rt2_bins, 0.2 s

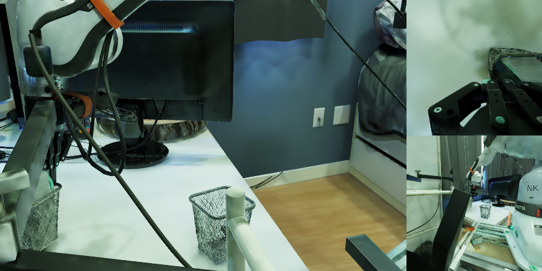R 582 448 128, -3 11 -99, -48 87 11, 4. Camera -189 719 514, 71 -60 -36, -65 -76 0

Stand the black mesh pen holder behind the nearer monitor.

0 128 127 128 128 128 128 255
